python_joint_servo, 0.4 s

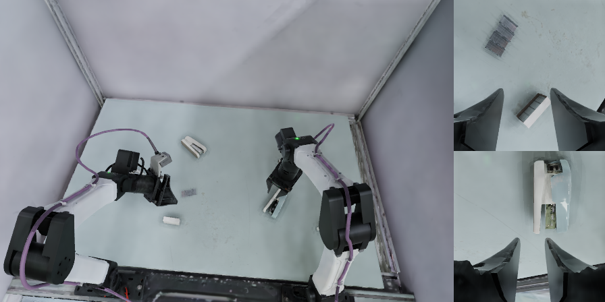R joints 16 110 83 -62 -2 50, 319 -183 79, 2 3 -100, -56 -82 -4, 28. L joints -6 85 43 -20 42 13, 273 167 79, 29 -71 -65, -58 -66 47, 50. Camera -84 -28 938, 54 2 -84, 7 -100 2
right.servo_j([0.274, 1.922, 1.456, -1.085, -0.030, 0.871])
right.gripper.move(0.028)
left.servo_j([-0.107, 1.478, 0.743, -0.345, 0.730, 0.229])
left.gripper.move(0.050)

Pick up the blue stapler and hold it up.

right.servo_j([0.279, 1.929, 1.436, -1.073, -0.016, 0.849])
right.gripper.move(0.027)
left.servo_j([-0.026, 1.536, 0.579, 0.129, 1.005, 0.455])
